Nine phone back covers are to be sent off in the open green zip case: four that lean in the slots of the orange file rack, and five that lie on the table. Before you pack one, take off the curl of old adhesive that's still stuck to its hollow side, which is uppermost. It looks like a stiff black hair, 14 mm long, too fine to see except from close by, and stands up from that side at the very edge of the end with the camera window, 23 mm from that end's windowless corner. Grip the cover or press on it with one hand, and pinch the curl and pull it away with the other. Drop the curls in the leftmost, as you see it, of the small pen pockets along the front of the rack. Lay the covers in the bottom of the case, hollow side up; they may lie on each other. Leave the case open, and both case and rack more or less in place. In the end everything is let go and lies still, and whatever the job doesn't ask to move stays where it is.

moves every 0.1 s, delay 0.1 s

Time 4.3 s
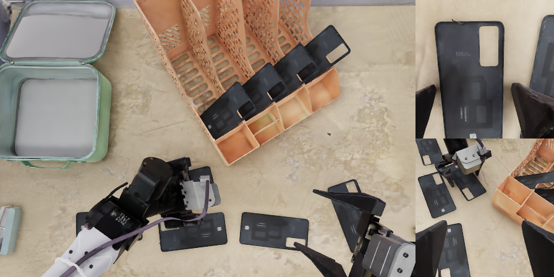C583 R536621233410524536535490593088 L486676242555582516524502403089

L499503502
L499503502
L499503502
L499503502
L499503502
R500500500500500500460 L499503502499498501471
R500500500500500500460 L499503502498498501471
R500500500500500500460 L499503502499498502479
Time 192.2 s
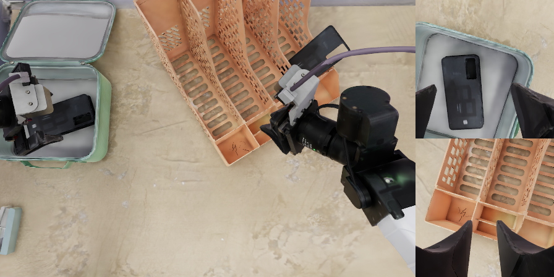C583 R527641280434557550566512574029 L423642279560577520528504404088

R526505521491505513500 L538492483501503491500
R527503524492505514500 L539493482501503491500
R528501525492505515500 L540494482501503490500
R526501524492504515500 L538496482500503490500
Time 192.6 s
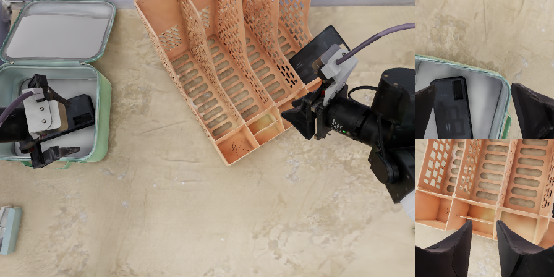C583 R538641286433553551570523567029 L435638273567572519523504403088

R528501525492505515500 L538494482500503490500
R528502525492505515500 L539494483500503490500
R526502523492504515500 L537496483499503491500
R529502524492505515500 L534497484499503492500
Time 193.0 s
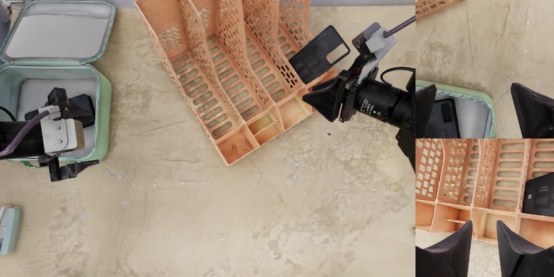C583 R548640295431548554572534561029 L446634267573567517518505402088

R530503524492505516500 L530498485499502492500
R528503522492505515500 L526500487498501493500
R530504523492505515500 L521502489498501494500
R530504524492505515500 L517502492498501495500
